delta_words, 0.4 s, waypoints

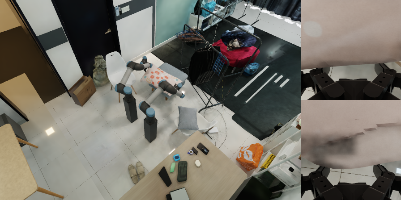R 439 2298 1902, -8 93 35, 60 -23 76, 82. L -64 2280 2395, 13 99 -9, -56 0 -83, 85. Camera 2728, 0 80 60, 100 0 0

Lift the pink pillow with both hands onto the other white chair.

R left 4 down 4 away 3 tipaway 0 open 1 L right 3 down 3 near 1 tipaway 0 close 1
